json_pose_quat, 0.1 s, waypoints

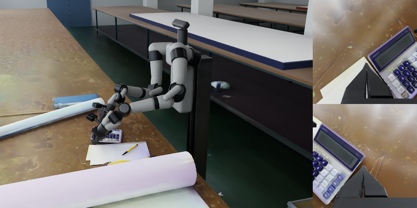R 560 61 37, 59 22 -78, 36 -93 2, 0. L 624 250 42, 40 -52 -75, -79 -61 0, 0. Base. Camera 848 1864 823, -31 -89 -34, -94 33 0
{"right": {"position": [0.560, 0.061, 0.037], "rotation": [0.054, -0.926, -0.178, -0.328], "gripper": 0.000}, "left": {"position": [0.624, 0.250, 0.042], "rotation": [0.157, 0.841, -0.412, 0.315], "gripper": 0.000}, "base": [0.000, 0.000, 0.000]}

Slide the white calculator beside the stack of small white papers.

{"right": {"position": [0.559, 0.065, 0.028], "rotation": [0.054, -0.929, -0.170, -0.323]}, "left": {"position": [0.621, 0.246, 0.034], "rotation": [0.155, 0.843, -0.408, 0.315]}, "base": [0.000, 0.000, 0.001]}
